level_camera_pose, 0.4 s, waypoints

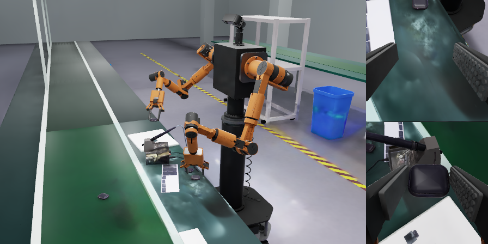R -182 689 1952, -12 70 -70, -99 -2 14, 49. L 59 770 1409, 8 84 54, 99 0 -14, 65. Camera 912, 0 34 94, 100 0 0
R455672738488570430401498514049 L515692602508584554599500486065

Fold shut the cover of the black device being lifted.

R451694770488571431401499516038 L514692602508584554599499486067
